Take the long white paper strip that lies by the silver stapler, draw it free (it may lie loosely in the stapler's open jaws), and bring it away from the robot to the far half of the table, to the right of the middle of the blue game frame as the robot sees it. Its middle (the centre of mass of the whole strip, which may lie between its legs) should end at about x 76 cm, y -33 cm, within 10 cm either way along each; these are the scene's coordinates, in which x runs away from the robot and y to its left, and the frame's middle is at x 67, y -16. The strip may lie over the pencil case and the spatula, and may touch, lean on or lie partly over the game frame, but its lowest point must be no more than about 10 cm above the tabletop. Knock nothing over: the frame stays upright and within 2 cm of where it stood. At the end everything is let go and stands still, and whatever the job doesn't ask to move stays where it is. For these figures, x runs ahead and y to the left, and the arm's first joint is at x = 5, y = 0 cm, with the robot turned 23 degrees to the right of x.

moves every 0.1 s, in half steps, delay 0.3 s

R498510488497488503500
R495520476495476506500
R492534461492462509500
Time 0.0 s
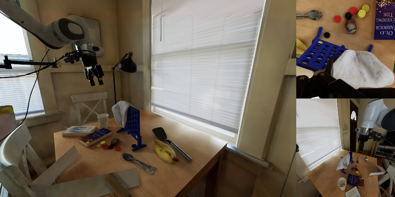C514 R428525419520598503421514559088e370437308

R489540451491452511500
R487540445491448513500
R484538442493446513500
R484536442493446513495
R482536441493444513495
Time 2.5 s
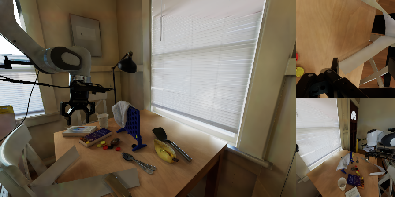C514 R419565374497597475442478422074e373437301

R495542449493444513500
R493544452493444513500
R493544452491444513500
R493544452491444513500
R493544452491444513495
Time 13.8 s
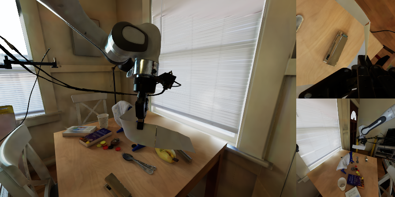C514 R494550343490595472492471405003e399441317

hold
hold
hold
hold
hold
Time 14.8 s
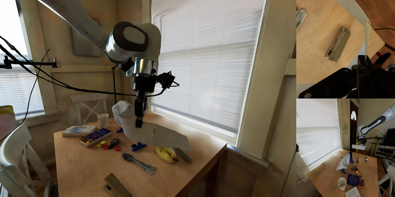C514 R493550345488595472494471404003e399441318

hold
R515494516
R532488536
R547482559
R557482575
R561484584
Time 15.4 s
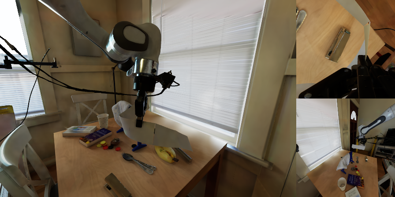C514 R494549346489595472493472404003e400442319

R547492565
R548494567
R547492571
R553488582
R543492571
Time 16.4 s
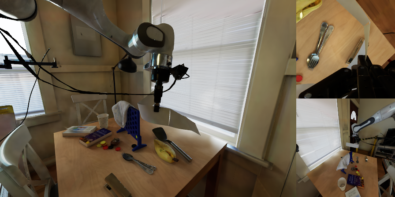C514 R510544368489596473494472404003e413452333

R528504585503504495497
R530504597503504495497
R522504579501504496497
R522506583501504496497
R523510589502504493497
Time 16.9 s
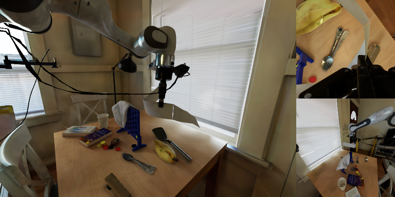C514 R515543382491597476495475403003e419459339

R524512599504504492497
R519510582503504495497
R515522583503504495497
R514530586502504493497
R514538594504504492497
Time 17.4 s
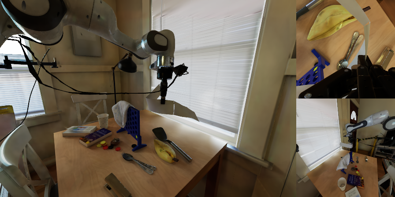C514 R519543397495597478495478403003e423467345

R509534577502504493497
R503546572503504495497
R500556569501506496497
R497568572501506496497
R498556561501506496497
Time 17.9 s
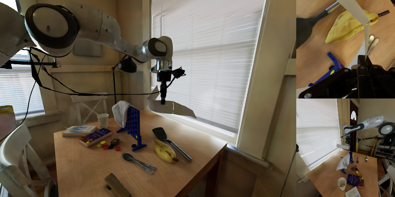C514 R520549410498598480496480402003e427476351

R494566554
R490572549
R488582548501504496497
R492566540503504495497
R487572538503504495497
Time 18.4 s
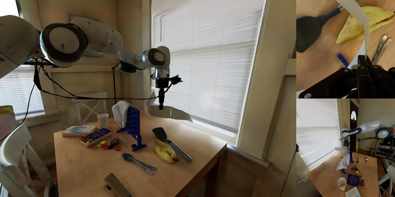C514 R519559418497598479495479402003e429484356

R484576536503504495497
R478586536501504496497
R480572529
R479576527501504496497
R479580527501504496497
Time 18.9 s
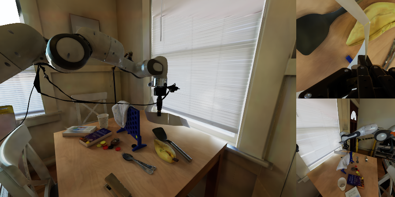C514 R516572424497598479495479402003e429490359

R477584526501504496497
R481564520500504494497
R484560517500504494497
R488552514500504494497
R491548511500502494497
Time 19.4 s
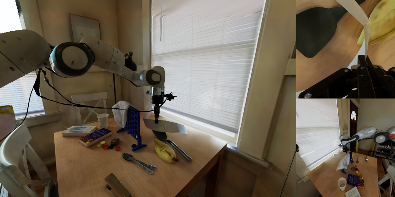C514 R512586427496598479495479402003e429495361

R493546511498502494497
R493536511498502494497
R495532510498502494497
R497526511500502494497
R500526513500502494497
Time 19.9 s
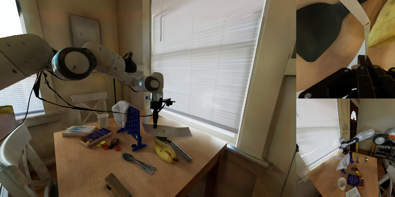C514 R511595428496598479495479402003e429498362

R499526511500502494497
R499528511500502494497
R500528513500502492497
R499524511500504492497
R500520508498504494497
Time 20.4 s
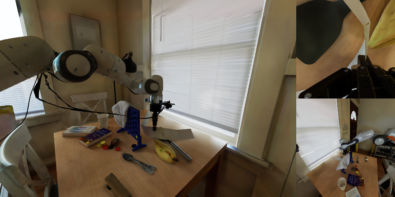C514 R510599429496598479495479402003e429499363

R500518506498502494497
R501516504498502494497
R501516504498502494497
R501516504498502494497
R499514504
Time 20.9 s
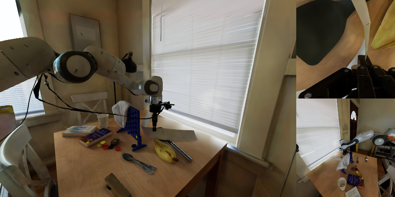C514 R510600429496598479495479402003e429500363

R499510504
R501504502
hold
hold
hold
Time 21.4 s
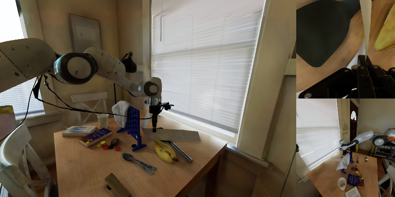C514 R510602430499598479493479403003e429501363

hold
hold
hold
hold
hold
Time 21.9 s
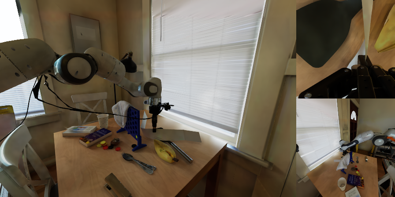C514 R510602430499598478493478403003e429501363

hold
hold
hold
R499496498500500500537
R499496498500500500537
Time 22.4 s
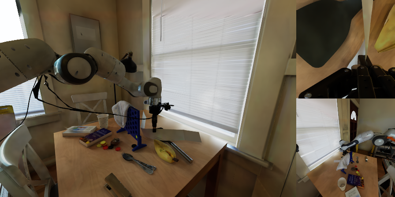C514 R510602430499598478493478403003e429501363

R499496498500500500533
R499496498500500500524
R499496498500500500514
R499498498500500500505
hold
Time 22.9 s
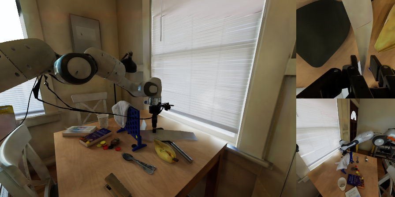C514 R510602430499598478493478403030e429501363

hold
hold
hold
hold
hold
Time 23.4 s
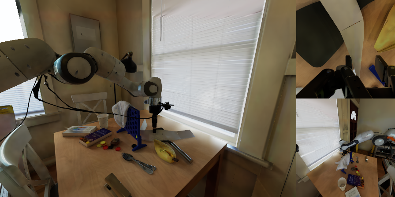C514 R510602430499598479493479403040e429501363

hold
R499476504
R499452511
R500416515500500500509
R500390515501500502509
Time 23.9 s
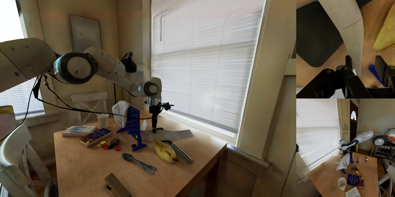C514 R510602430499598478493478403040e429500363

R503372501509500501515
R506366492517498501509
R502390480518498503510
R498414473516496505500
R490454482513496507500
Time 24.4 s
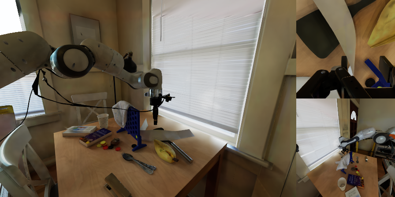C514 R512586432501598482492482402055e428494362

R485486492509496508500
R484504503506496506500
R486512509506496505500
R491510511506496505500
R493504511506496505500
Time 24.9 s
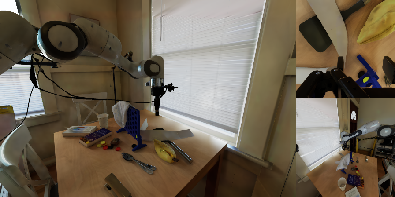C514 R514571427501599488491488401061e427481356

R496500508506496505500
R500498506
hold
hold
hold
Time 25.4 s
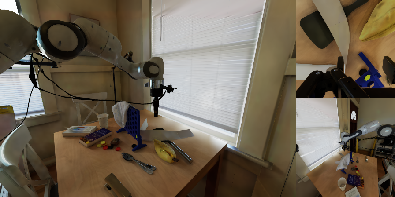C514 R512573429499599490493490401061e427480356

hold
hold
hold
hold
hold
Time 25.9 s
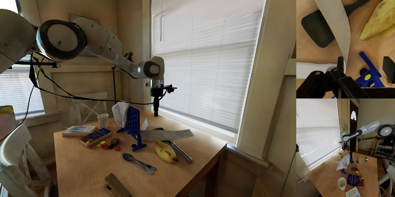C514 R512573429499600491494491401061e427480355

hold
hold
hold
hold
hold
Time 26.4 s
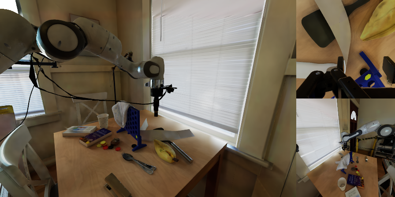C514 R512573429499600491494491401061e427480355

hold
hold
hold
hold
hold
